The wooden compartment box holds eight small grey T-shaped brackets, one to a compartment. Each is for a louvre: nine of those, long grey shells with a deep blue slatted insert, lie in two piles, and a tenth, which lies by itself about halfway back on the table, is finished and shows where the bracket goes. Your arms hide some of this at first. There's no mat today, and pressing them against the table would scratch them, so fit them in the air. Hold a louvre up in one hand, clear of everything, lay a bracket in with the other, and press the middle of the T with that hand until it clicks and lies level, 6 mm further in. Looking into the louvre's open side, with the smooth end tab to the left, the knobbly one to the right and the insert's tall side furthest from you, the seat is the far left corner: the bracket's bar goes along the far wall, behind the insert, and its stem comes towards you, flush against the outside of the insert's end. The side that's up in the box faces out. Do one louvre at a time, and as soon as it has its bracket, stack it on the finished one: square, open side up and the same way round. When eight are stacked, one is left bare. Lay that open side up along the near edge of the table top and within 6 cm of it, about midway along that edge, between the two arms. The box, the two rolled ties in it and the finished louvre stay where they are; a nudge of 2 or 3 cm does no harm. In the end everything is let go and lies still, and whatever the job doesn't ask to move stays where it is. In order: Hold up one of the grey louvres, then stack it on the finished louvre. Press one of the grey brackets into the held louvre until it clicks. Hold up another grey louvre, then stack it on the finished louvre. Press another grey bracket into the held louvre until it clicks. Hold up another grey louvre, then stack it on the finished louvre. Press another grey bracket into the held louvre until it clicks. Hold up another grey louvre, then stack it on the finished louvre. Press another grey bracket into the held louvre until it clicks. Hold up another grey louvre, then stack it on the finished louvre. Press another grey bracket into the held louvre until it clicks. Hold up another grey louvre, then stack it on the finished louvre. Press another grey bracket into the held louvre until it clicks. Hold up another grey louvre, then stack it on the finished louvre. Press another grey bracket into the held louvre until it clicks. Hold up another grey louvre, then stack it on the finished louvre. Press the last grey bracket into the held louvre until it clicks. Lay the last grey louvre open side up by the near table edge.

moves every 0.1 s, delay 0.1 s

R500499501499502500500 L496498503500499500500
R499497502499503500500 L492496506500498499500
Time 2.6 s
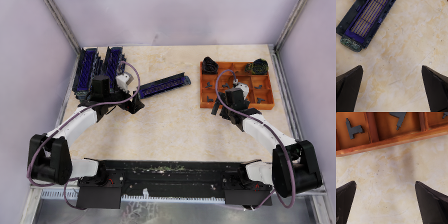C561 R552722370503574567595520474088 L453708380564552556573481434088

R498493505497508500500 L482491513501495499500
R497487509496513500500 L472484521502492498500
R496481514496517499500 L468478526503491497500
R498479515496519499500 L468471530505491496500
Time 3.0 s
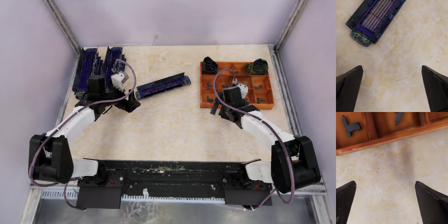C561 R551722370506578563593519469088 L446708383559554560578480441088

R501482512495521499500 L470469530506493495500
R503485509495521499500 L470471529506493495500
R503486508494521499500 L470472529505493495500
R502486508494521498500 L470472529505493496500
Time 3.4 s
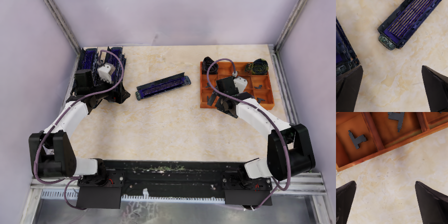C561 R549718374514581557587517453088 L435703391552551569585480451088

R502486509494521499500 L469471529506492495500
R502488508495521499500 L468472529506492495500
R502489507495521499500 L467473528506491495500
R502490507494521499500 L466472531507491495460
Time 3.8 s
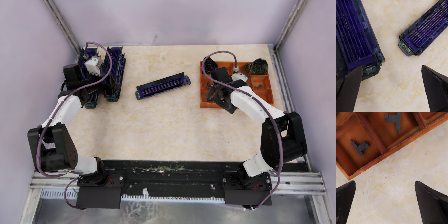C561 R548715378523585547576515436088 L422700400543549576590479462088

R501491508494521499500 L466471532508491496460
R501492508494521499500 L465471533509491496460
R501494508494520499460 L464472534509491497480
R501495508494520499460 L462473534510490497485
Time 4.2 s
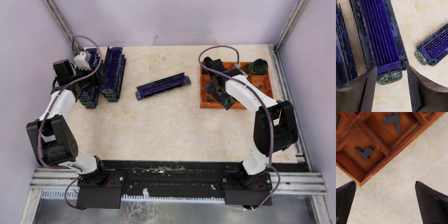C561 R547714381527589538565512425082 L412697406536547581593477471040

R502496508494520499460 L461473535510490497495
R502496508494520499477 L460474535511489498500
R503497507495520500482 L458474535511489499500
R503497507494520500493 L457474535511488499500
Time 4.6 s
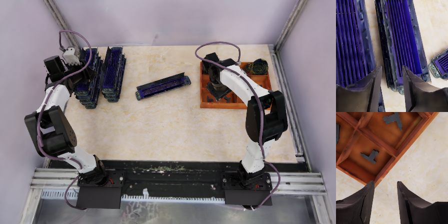C561 R545714386531591528551509414031 L400696414529544585595475481031

R502499506494520501500 L455475536511487500500
R502499507494521502500 L454475536511487500500
R503501504493521503500 L456476534510488501500
R504501504493522504500 L458477532510489501500
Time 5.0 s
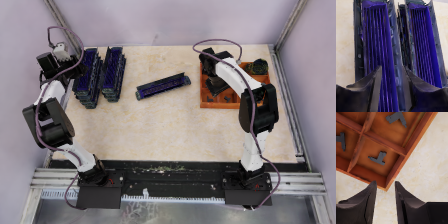C561 R543714390532593518534507406027 L387696423518540590596473493031

R503501504493522504500 L462478529510490501500
R502501503493520504500 L468479525510491501500
R502503502493519504500 L473481522509492501500
R502503500494518504500 L477482519509493502500
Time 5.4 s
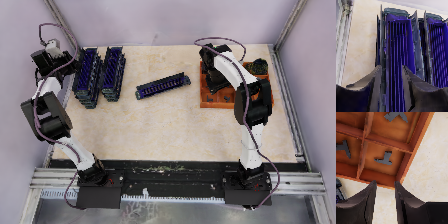C561 R542715394530595510518505402027 L379696428511538592596473499031

R503502499494516503500 L480481517509494502500
R503502498495513502500 L484483514508496502500
R503502498496511501500 L487485512508497502500
R504503498496509501500 L489486511508498503500
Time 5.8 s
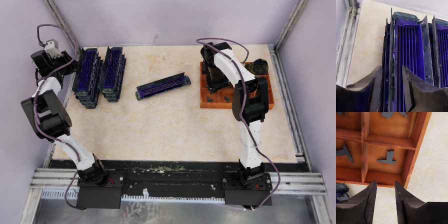C561 R541717395527596503506502400027 L376698430508537593596472503031

R505501497497507500500 L491485511508498503500
R505502498497505499500 L492485509507498503500
R505504497497504499500 L492486508506498502500
R505505497497503499500 L493487507505499502500
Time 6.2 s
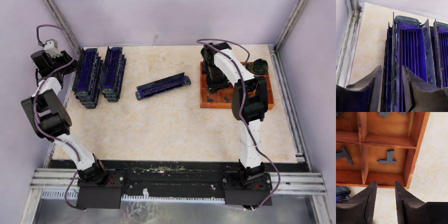C561 R541718395526597501501501400027 L375697431507535594596473503031

R505504497497503499500 L494488507505499501500
R505503497498503499500 L494488507505499501500
R506503497498503499500 L494488506505499501500
R506503497498503498500 L495488505504499501500
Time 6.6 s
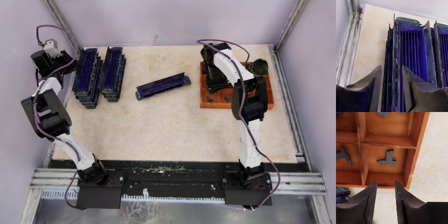C561 R541719395525597501500501400027 L374697432506534594596473503031

R506503497498503498500 L497489504503499501500
R505503497498502498500 L499492503
R504502496497501498500 L500497501
R504501496
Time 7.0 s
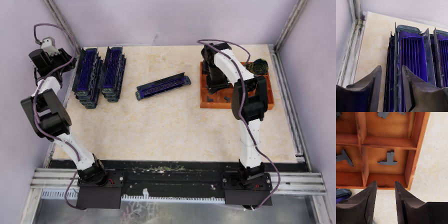C561 R542719396525597500498501400027 L373694433505530595597474503031

R503500496
R502498499
R501497501
R501497502 L501501499
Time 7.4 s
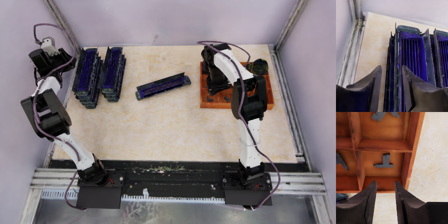C561 R542720394526596497498497400027 L373694433505530595597474503031

R501497503 L501501499
R501497503 L501501499
R501498502
hold
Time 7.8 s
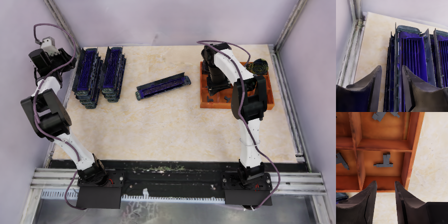C561 R542720394526596497498498400027 L373694433505530595597474503031

hold
hold
hold
R500505500 L505501498500501500506
R500510499500500499500 L509502498500502500506
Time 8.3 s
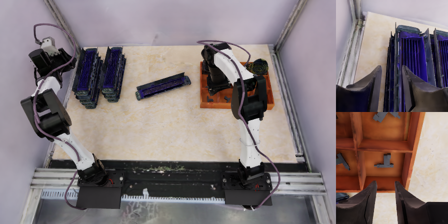C561 R542720394527596498498498400027 L373694433505530595597474503031

R502522498499499496500 L510506497
R503533497498499494500 L510510496
R502532497498499495500 L510511496
R501533499499499496500 L509514497
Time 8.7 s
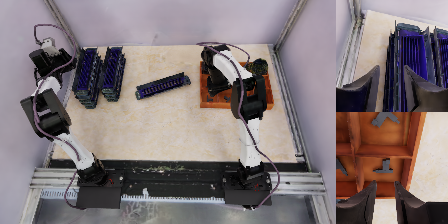C561 R544724394530595496498497400027 L374696432505531595596474504036

R500530500499499497500 L506512498
R499527500 L505513499
R498525500499500498500 L505515499
R497522499 L504517499
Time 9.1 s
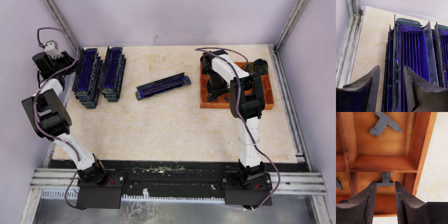C561 R545730394533594495498495400027 L374698432505531595596474503036

R497518499499500498500 L504519500
R497517498 L504520500
R497514497 L504518500
R496513497 L505518499
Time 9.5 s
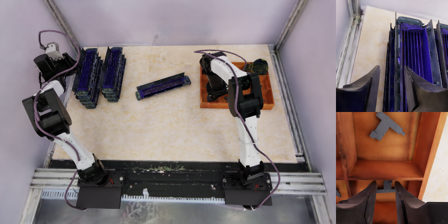C561 R545734395534594495498495400027 L374700432505530595597474503036

R496513496 L505518499
R496514496498499499500 L505519499
R496514495 L505518499
R496512495 L505515499
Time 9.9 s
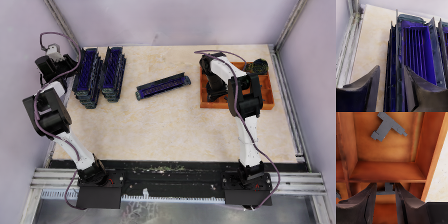C561 R545735395534594495498495400027 L374702432505530595597475503036

R496509496 L505512499
R496507497 L505511498
R496507497 L505511498
R496507496 L503507499
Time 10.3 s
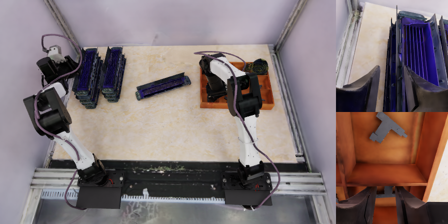C561 R545736395535594494498494400027 L375705432505530595597474503036

R496506496 L501502500
R496506496
R497506496
R497506496
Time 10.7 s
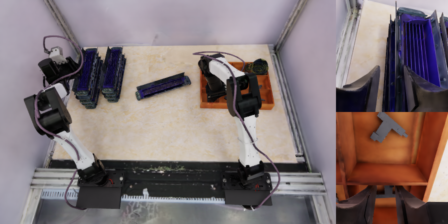C561 R545736395536593495498495400027 L376706432506530595597474502036

R496506496
R497506496
R496506496
R496506496 L500500500499501500464
R496506496 L500500500499501500464
R497506496 L500500500499501500478
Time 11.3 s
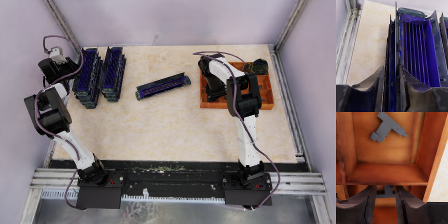C561 R545736395537593495498495400027 L376706432506530595597474502013

R497506496
R496506496 L498501499
R496506496 L498501499
R496506496 L499496499
R496506496 L499492500
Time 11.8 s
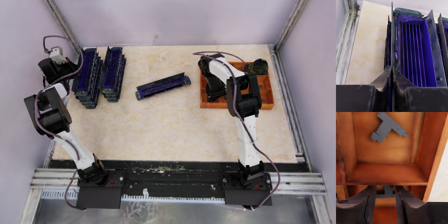C561 R545736395537593495498495400027 L376706432507530595597474501003

R497506496 L501481499
R497506496 L502471499
R496506496 L514465495501505501498
R496506496 L525460491502508501498
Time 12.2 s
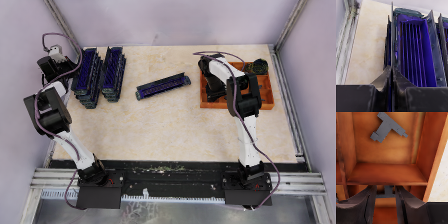C561 R545736395537593495498495400027 L376705432507533594596473502003

R496505496 L539459488504513502498
R495504495 L550459488506518502498
R494504495 L554462488507520502498
R493503495 L555468485507521501498
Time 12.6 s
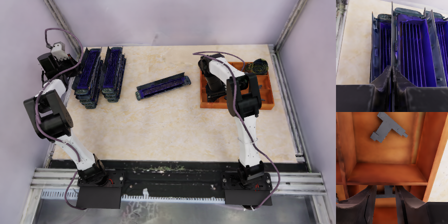C561 R545736395537593495498495400027 L384700429515536592596473495003

R492502495499500503500 L555474483507521500498
R491501494499501503500 L555476482507521500498
R491500494499501503500 L556475482507521500498
R490499494498501504500 L557474482508522501498
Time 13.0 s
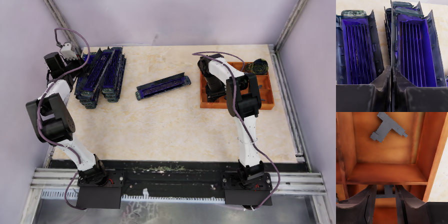C561 R545736395538592495498496400027 L398698425530536588594471480003

R489498494498500504500 L556473482508522501498
R489498494498500505500 L555475481508522500498
R488498494498500505500 L555477481507522500498
R489497494498500504500 L554479480507521499498
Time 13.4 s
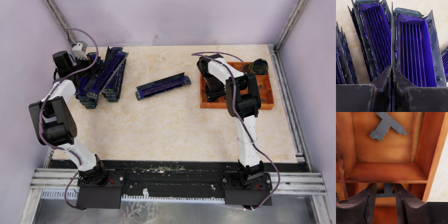C561 R545736395538592496498496400027 L413696421545535582589472463003

R490497494498500505500 L555481479506522499498
R490497494498500504500 L555483477506522499498
R492497494498500504500 L553484477506522499498
R492498495498500504500 L552489476507522498498
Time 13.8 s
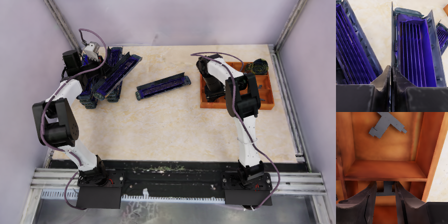C561 R544736395538592496498496400027 L429696417561535571580471447003

R492499495498500504500 L551492476507523498498
R493500495498500504500 L549495476507523498498
R493501495498500504500 L548497477507523498498
R493502496498500503500 L547503477506523498498
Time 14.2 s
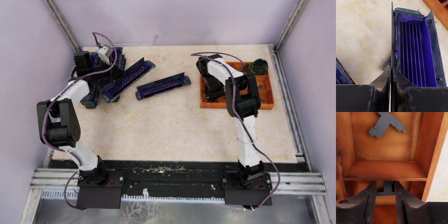C561 R544736394538593496498496400027 L443698412573534560568472433003

R494502496498500503500 L546511477505522497498
R494504496498500503500 L545517478504522497498
R494505496498500503500 L544521478504522497498
R494506496498500503500 L544519480505522497498
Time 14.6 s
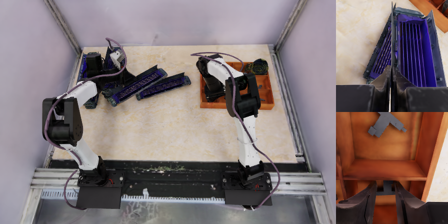C561 R544736394537593496497496400027 L454703407581535547557471423003

R494507497498500503500 L542516481506522496498
R494508497498500503500 L538513483506520496498
R494508497497500503500 L532509484506518495498
R494508497497500503500 L526504487506515495498
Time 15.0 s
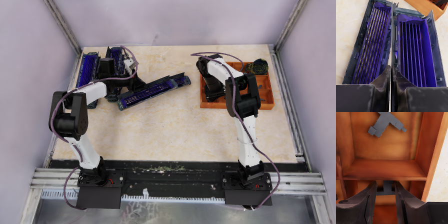C561 R544736394537593496497496400027 L465712402588535533544470415003

R494509497497500503500 L522500489507514495498
R494509497497500503500 L520499490506513495498
R494510497497500502500 L518498491506512495498
R494510497497500502500 L517496492505511495498
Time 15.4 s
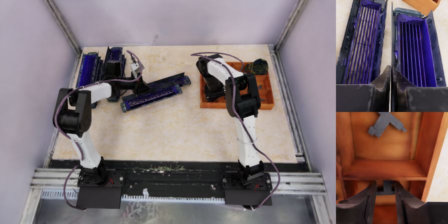C561 R544736394537593496497496400027 L470717399590535525536470412003

R494510497497500502500 L516493493505510495498
R494510497497500502500 L514491495506509494498
R494510497497500502500 L514491495505509494498
R494510497497500502500 L515491495505509494498
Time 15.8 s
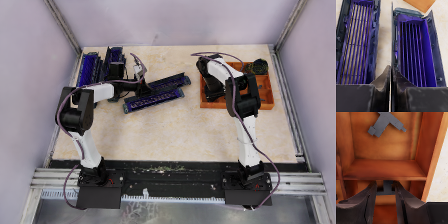C561 R544736394537593495497496400027 L472719398591535522533470410003

R494510497497499502500 L514490496505508494498
R494510497497499502500 L513488496505508494498
R494510498497499502500 L510486498506507494497
R494510498497500502500 L509485498506506494498
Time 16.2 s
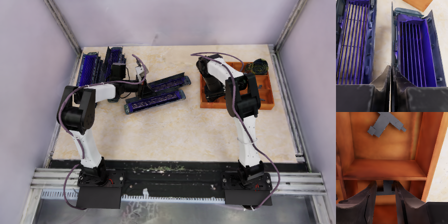C561 R544736394537593495497496400027 L473720397592535520531470410003

R494510498497500502500 L509486499505506495498
R494510498497500502500 L508486498505506495498
R494510498498499502500 L507487498504506495498
R495510497497499502500 L506489499504504496498
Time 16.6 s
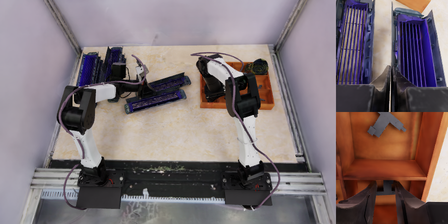C561 R544736394537593495497496400027 L474719397593533518528471408003

R494510497497499502500 L504491501503503497498
R494510498498499502500 L502495501
R494510498498500502500 L500498501
R494510498498500502500
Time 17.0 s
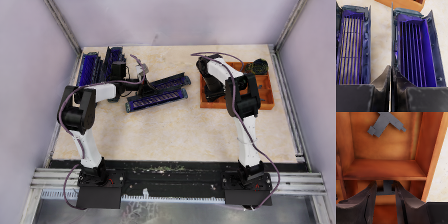C561 R544736394537593495497496400027 L476716397594529516524474407003

R494510497498499502500 L499502500
R495510497497499502500 L499502500
R494510497498499502500 L499502500
R494510497498499502500 L499502500
R494510497498500502500 L499502500
R494510497498500502500 L499502500
R494510498497499502500 L499502500
R494510498497499502500 L499502500
R498508498497499502500 L499502500
R501505498498498502500 L499502500
R504502499498498502500 L499502500
R507500499498497502500 L499502500
R507500499498497502500 L499502500
R507500499498497502500
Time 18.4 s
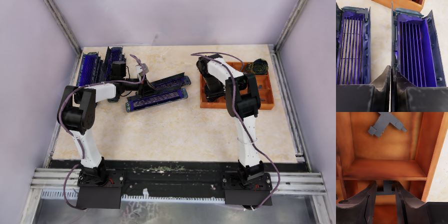C561 R544736394537593495498496400027 L476716397595529516523474406003

R506500499498498501500 L499502500
R506500499 L499502500
R507500499
R507500499
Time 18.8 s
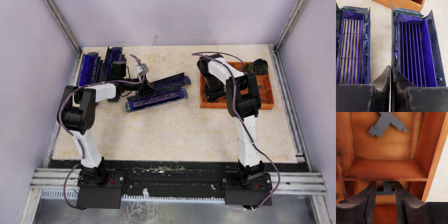C561 R544736394536593495499495400027 L476716397595529516524473406003

R505500499
R505500498
R505500498
R505500498
R505500498
R505500498
R505500498
R505500498
R505500498
R505500498
R504498498
R503497497
R503497497
R504497498
R505497498499499500481
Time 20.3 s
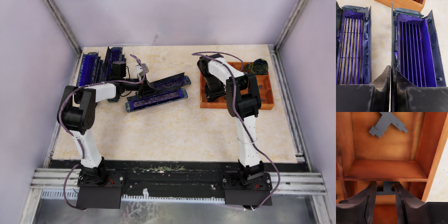C561 R544736395536593495499495400027 L475716397594529516524473407003

R505497498499499500481
R504497498499499500487
R506497498
R506497498
